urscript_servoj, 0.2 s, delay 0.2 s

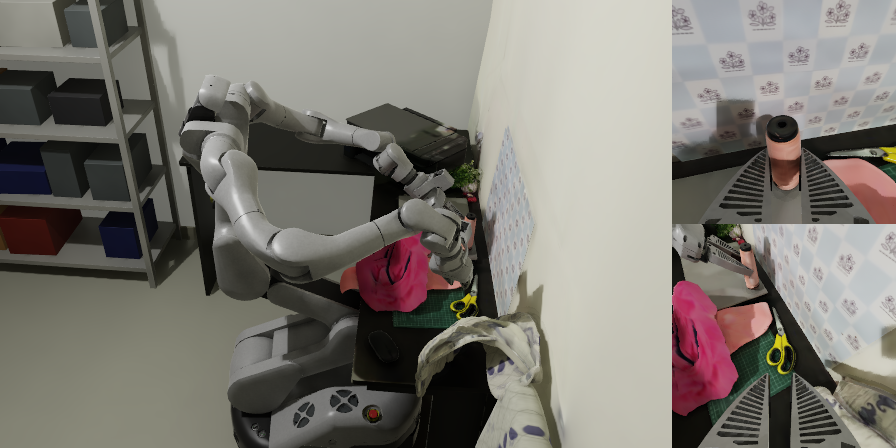R joints -30 -63 -44 -93 22 -51 67, 355 -258 175, 29 47 -84, 85 -53 0, 27. L joints 43 42 49 -101 -80 44 36, 451 91 101, 73 -24 -64, -31 -95 1, 38. Base. Camera 6 -1528 1236, 2 83 -56, 100 -2 0
servoj([-0.5270, -1.1003, -0.7716, -1.6234, 0.3897, -0.8969, 1.1771]) # right
rq_move(197) # right
servoj([0.7500, 0.7382, 0.8537, -1.7711, -1.3988, 0.7658, 0.6348]) # left
rq_move(174) # left
set_base([0.000, 0.000, 0.0000])

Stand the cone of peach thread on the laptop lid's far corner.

servoj([0.7562, 0.7383, 0.8595, -1.7640, -1.3868, 0.7554, 0.6239]) # left
rq_move(184) # left
set_base([0.000, 0.000, -0.0004])
